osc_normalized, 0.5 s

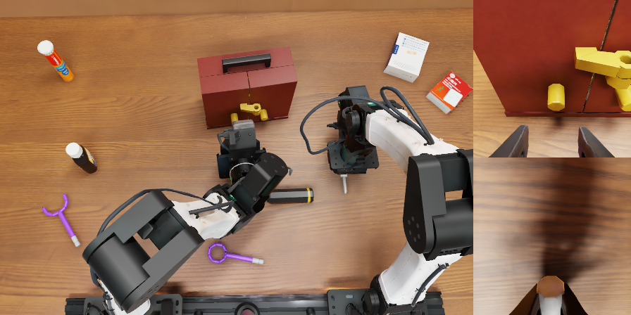R 302 -221 21, -8 -2 -100, 1 -100 2, 15. L 363 28 90, 90 11 -42, 11 -99 -2, 35. Camera 31 36 919, 32 -1 -95, -3 -100 0

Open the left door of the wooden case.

[0.000, -0.001, -0.003, -0.001, -0.011, -0.004, 0.36, 0.000, 0.000, 0.000, 0.000, 0.000, 0.000, 0.30]
